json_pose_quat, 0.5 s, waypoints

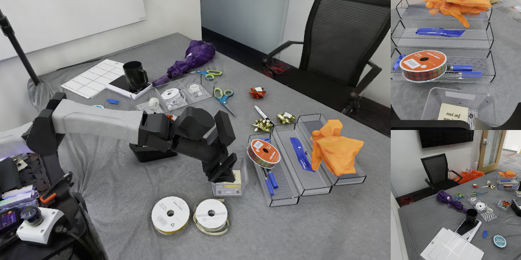R 573 -406 63, 71 -40 -57, -49 -87 0, 57. Camera 265 -733 624, 40 63 -67, 81 -58 -6
{"arm": {"position": [0.573, -0.406, 0.063], "rotation": [0.116, 0.858, -0.227, 0.447], "gripper": 0.057}}

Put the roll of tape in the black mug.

{"arm": {"position": [0.579, -0.404, 0.160], "rotation": [0.134, 0.830, -0.209, 0.500]}}
